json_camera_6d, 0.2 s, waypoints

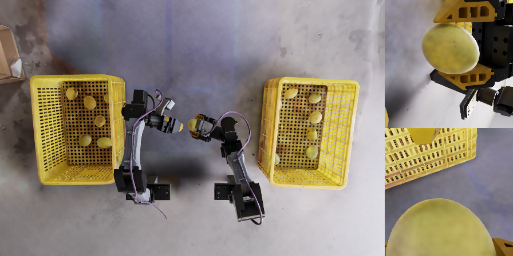R 8 -14 1247, -87 -31 39, 32 -95 -2, 54. L -72 -17 1187, 79 15 59, 55 24 -80, 81. Camera 1500, 0 14 -99
{"right": {"position": [0.008, -0.014, 1.247], "rotation": [-0.372, -0.105, -0.922, 0.323, -0.946, -0.022], "gripper": 0.054}, "left": {"position": [-0.072, -0.017, 1.187], "rotation": [0.259, -0.960, -0.108, 0.549, 0.239, -0.801], "gripper": 0.081}}

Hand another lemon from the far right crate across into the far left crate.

{"right": {"position": [-0.002, -0.019, 1.222], "rotation": [-0.340, 0.019, -0.940, 0.269, -0.956, -0.117], "gripper": 0.048}, "left": {"position": [-0.061, -0.026, 1.182], "rotation": [0.257, -0.958, -0.127, 0.513, 0.247, -0.822], "gripper": 0.081}}
